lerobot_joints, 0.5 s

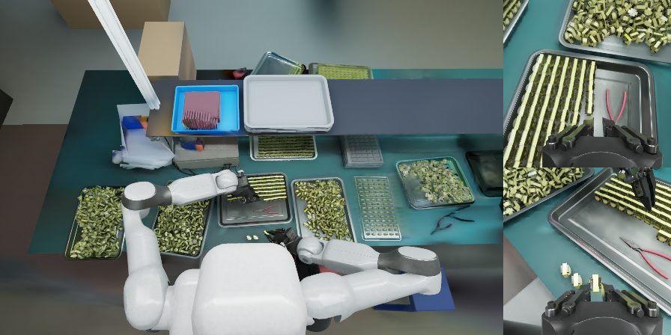R joints -8 11 -84 127 63 -13 15, 262 -136 77, 33 48 -81, 72 -68 -11, 18. L joints -13 -68 79 -82 -63 32 18, 436 -101 90, 1 -54 -84, -98 -17 10, 15. Camera 67 -36 1339, 40 -2 -92, -2 -100 2
{"right_j1.pos": -8.3, "right_j2.pos": 11.5, "right_j3.pos": -83.6, "right_j4.pos": 127.3, "right_j5.pos": 62.9, "right_j6.pos": -12.8, "right_j7.pos": 15.1, "right_grip.pos": 20, "left_j1.pos": -12.6, "left_j2.pos": -68.0, "left_j3.pos": 79.2, "left_j4.pos": -81.7, "left_j5.pos": -62.9, "left_j6.pos": 31.7, "left_j7.pos": 18.5, "left_grip.pos": 16}

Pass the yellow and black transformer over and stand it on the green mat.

{"right_j1.pos": -12.3, "right_j2.pos": 23.7, "right_j3.pos": -85.4, "right_j4.pos": 122.8, "right_j5.pos": 61.5, "right_j6.pos": -17.3, "right_j7.pos": 27.7, "right_grip.pos": 12, "left_j1.pos": -11.2, "left_j2.pos": -79.8, "left_j3.pos": 85.5, "left_j4.pos": -70.7, "left_j5.pos": -59.2, "left_j6.pos": 32.2, "left_j7.pos": 16.9, "left_grip.pos": 17}
